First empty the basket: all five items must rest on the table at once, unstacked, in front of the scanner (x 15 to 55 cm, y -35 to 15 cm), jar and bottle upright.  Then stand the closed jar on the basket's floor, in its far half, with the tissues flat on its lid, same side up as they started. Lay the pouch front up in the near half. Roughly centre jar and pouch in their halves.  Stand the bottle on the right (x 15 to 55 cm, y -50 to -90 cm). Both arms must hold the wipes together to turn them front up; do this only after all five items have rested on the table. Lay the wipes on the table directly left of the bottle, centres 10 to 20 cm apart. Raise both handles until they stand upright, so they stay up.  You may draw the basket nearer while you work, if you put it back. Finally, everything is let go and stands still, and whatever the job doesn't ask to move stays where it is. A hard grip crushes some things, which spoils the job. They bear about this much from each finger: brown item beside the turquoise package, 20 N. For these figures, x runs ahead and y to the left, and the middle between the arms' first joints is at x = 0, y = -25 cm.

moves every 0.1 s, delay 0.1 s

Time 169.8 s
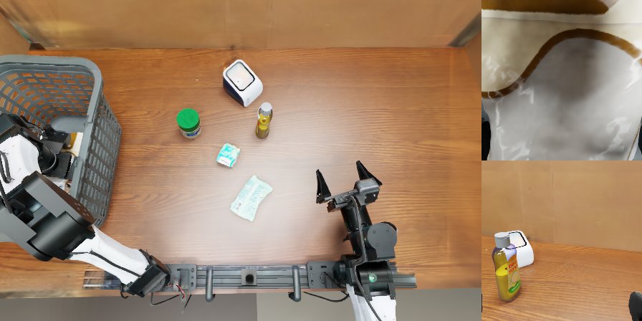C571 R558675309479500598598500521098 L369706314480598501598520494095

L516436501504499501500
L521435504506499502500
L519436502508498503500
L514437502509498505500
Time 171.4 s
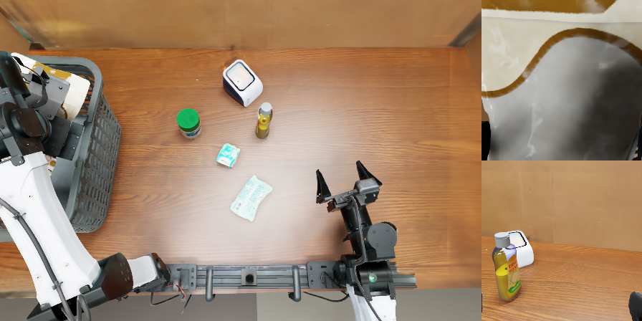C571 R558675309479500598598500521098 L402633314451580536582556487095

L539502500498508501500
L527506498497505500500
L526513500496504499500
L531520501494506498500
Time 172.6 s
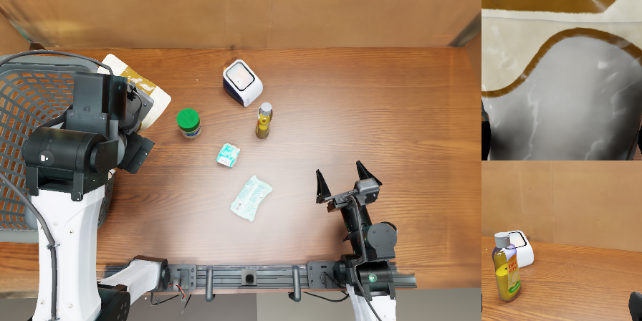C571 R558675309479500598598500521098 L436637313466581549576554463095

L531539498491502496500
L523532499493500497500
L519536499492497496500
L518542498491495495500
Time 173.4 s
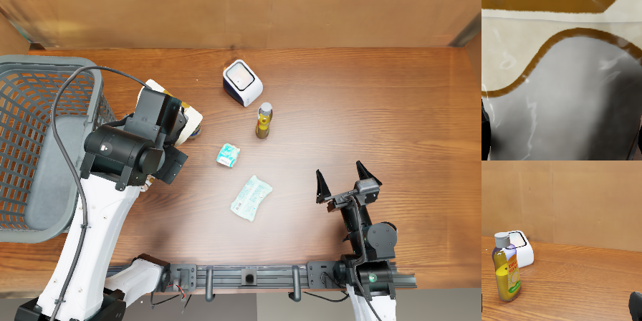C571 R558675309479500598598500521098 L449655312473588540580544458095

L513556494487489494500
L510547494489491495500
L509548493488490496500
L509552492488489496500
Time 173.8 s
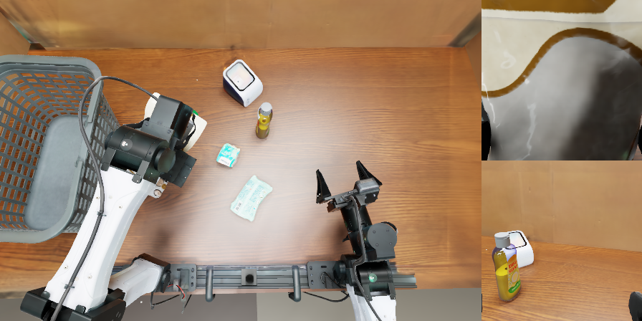C571 R558675309479500598598500521098 L452665311474591532585537463095

L509560491486488496500
L507550491487490497500
L507550489488490497500
L506552489489489497500
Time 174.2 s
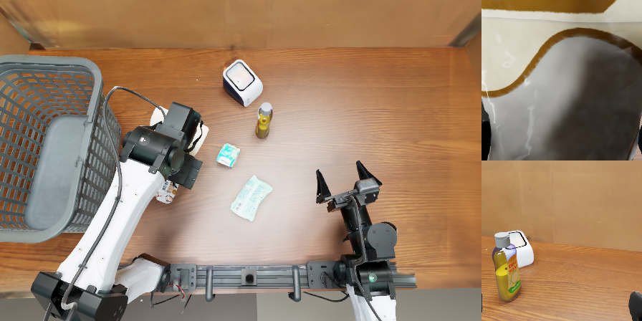C571 R558675309479500598598500521098 L454677310475594524590531470095

L506559486487487497500
L504549487488490498500
L503549486489490498500
L503552486490491498500
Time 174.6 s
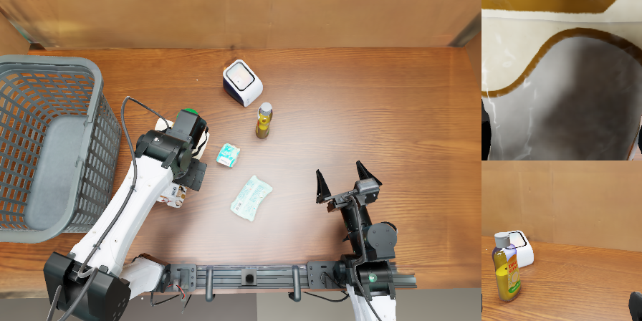C571 R558675309479500598598500521098 L455688309476596518593527476095

L502560484488490499500
L500549483488492500500
L499546483490494500500
L499543486492496500500
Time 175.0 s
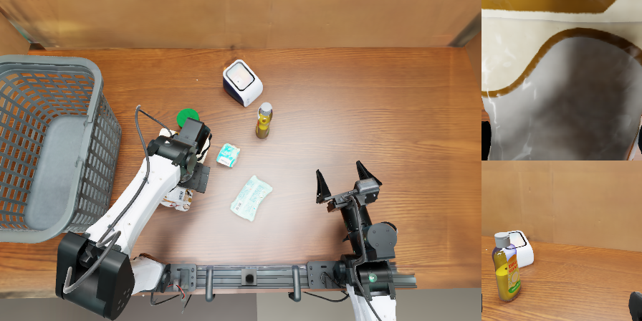C571 R558675309479500598598500521098 L457701309478597514596524483095

L497545484491497501500
L497542483490498502500
L497532483491498502500
L496529483491498502500
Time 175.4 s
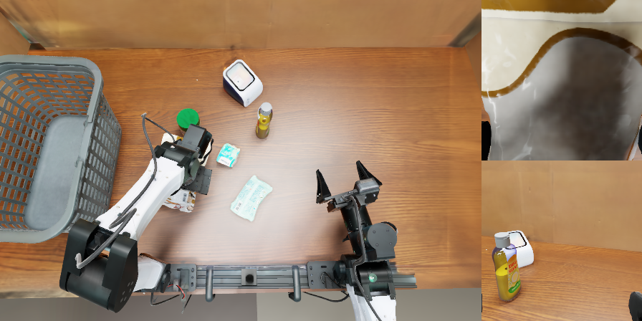C571 R558675309479500598598500521098 L457709309478597512596524484095

L496528484492498501500
L496529483492499502500
L496527482491499502500
L496525483491499502500
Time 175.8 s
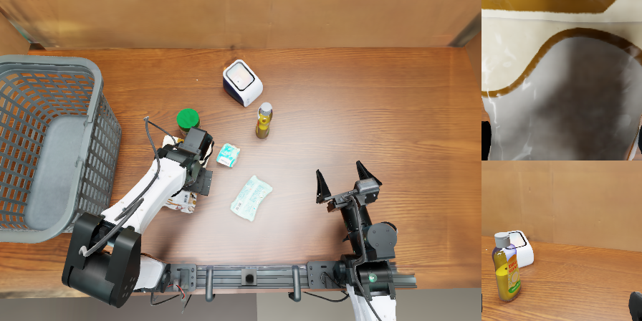C571 R558675309479500598598500521098 L457712309478597512596524485095

L496526483492499502500
L496525483492499501500
L495524482492499502500
L496523483492499502500
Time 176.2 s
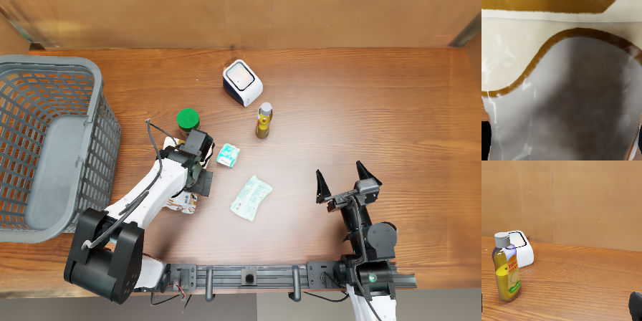C571 R558675309479500598598500521098 L457715309478597513596524485095

L496521482491499502500
L495520482491499502500
L495518483492499502500
L495518483492499502500
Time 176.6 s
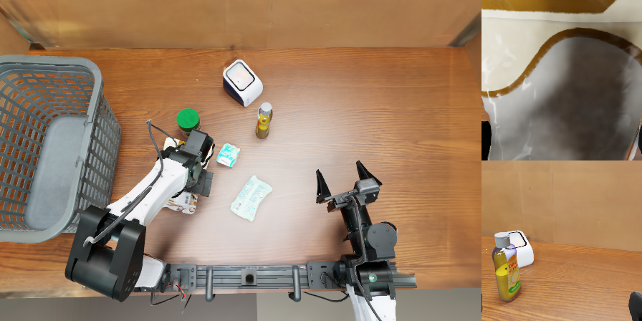C571 R558675309479500598598500521098 L457715309478597512596524485095

L496518483492499502500
L496518483492499502500
L496513486494499501500
L498507492497499500500
L500503496
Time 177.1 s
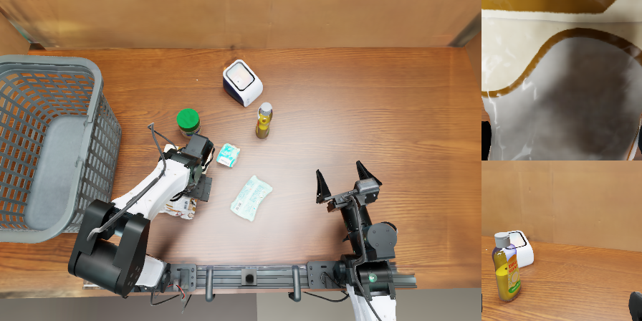C571 R558675309479500598598500521098 L456719305476597506596524484095

L500501498
L500501499
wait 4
L500500500500500500514
hold
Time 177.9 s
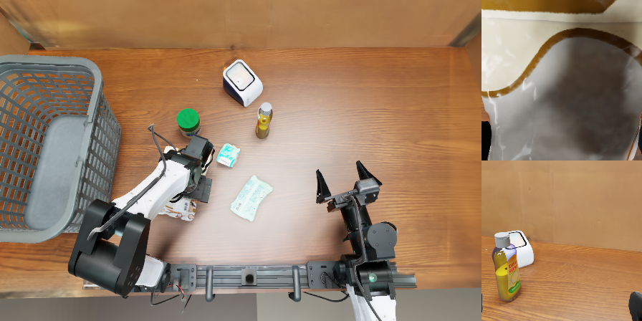C571 R558675309479500598598500521098 L456720305477597506596524484096

hold
hold
hold
hold
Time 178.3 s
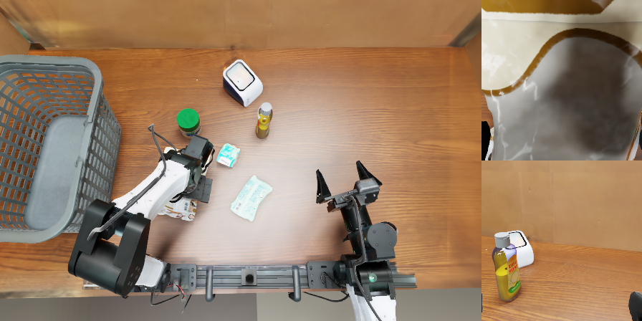C571 R558675309479500598598500521098 L456720305477597506596524484097

L502495500
L504490500
L506477501501500503500
L508465504502500505500
L509450512507500507500
L506441515510500510500
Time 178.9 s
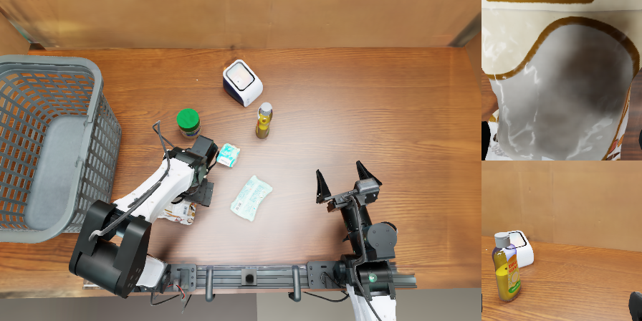C571 R558675309479500598598500521098 L457715301472596499594527481097

L503454516511499507500
L502471516511499504500
L499484511508499502500
L499486509506500501500
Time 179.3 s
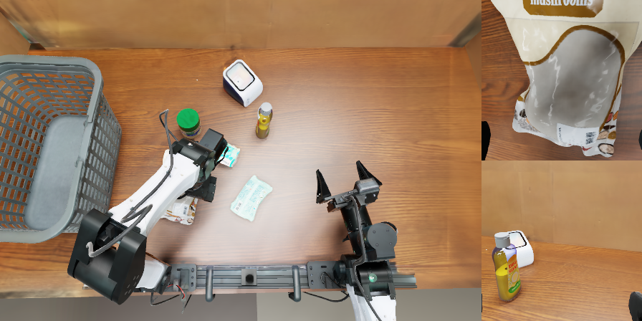C571 R558675309479500598598500521098 L458706303466594503592534483097

L500486509505500501500
L500487508505500501500
L500489508505500500500
L500493504503500500500
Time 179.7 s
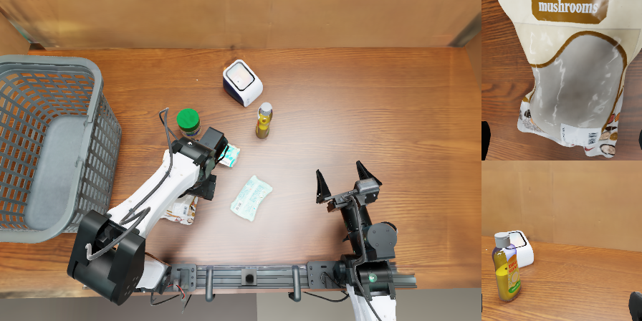C571 R558675309479500598598500521098 L458703304465594506592535484097

L500496502
L501498501
hold
hold
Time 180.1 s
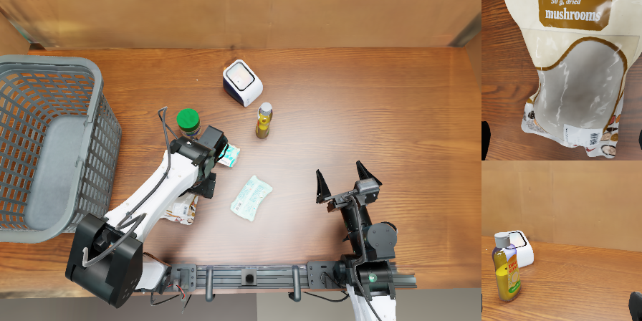C571 R558675309479500598598500521098 L458702305465593508592536485097

hold
hold
L499514495500501500500
L498524492
L495532486
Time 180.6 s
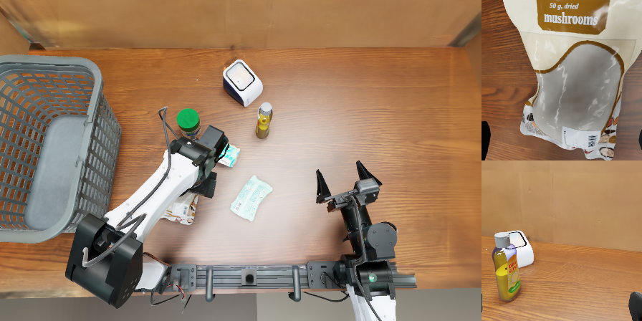C571 R558675309479500598598500521098 L459704306466594510593535485097

L493524485496501502500
L494521488497501502500
L496521491
L495523490497501502500
